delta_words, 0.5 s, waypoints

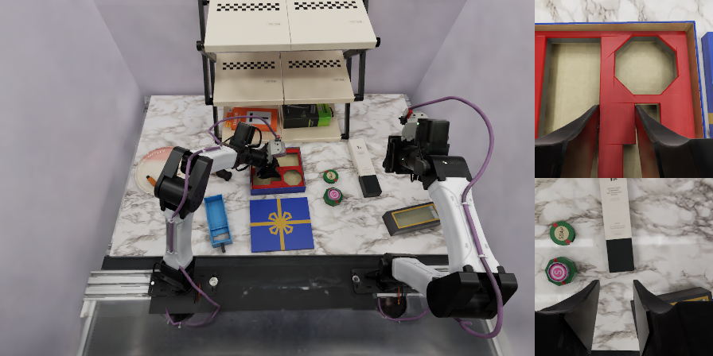R 362 715 472, -2 71 71, 100 0 3, 32. L 36 892 558, 86 51 7, 7 2 -100, 35. Camera 929, 0 86 51, 100 0 0

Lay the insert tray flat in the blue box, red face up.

R right 0 close 1 L right 3 down 18 away 1 tipnear 1 cw 1 tipright 1 close 15
